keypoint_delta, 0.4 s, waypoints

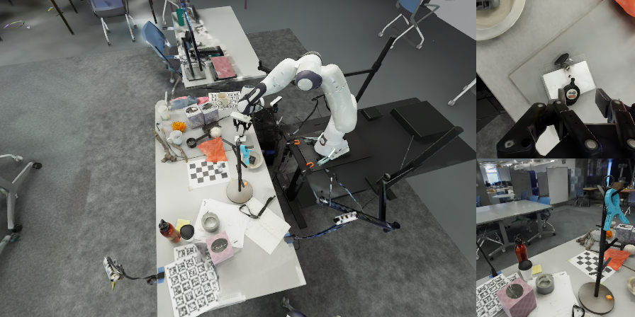R 19 1221 1053, -14 96 -25, -91 -2 41, 46. Camera 1298, 0 83 55, 100 0 0

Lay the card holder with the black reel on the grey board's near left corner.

R508429507506498499507502500
